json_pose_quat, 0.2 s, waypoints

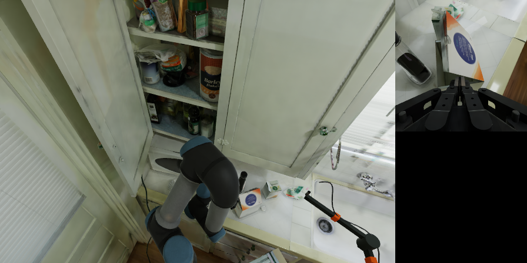R 381 167 179, 66 -11 -75, -16 -99 0, 1. Camera -5 -200 1322, 25 60 -76, 93 -37 1
{"arm": {"position": [0.381, 0.167, 0.179], "rotation": [0.030, 0.931, -0.075, 0.355], "gripper": 0.001}}

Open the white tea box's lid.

{"arm": {"position": [0.383, 0.185, 0.163], "rotation": [0.031, 0.931, -0.077, 0.354], "gripper": 0.000}}
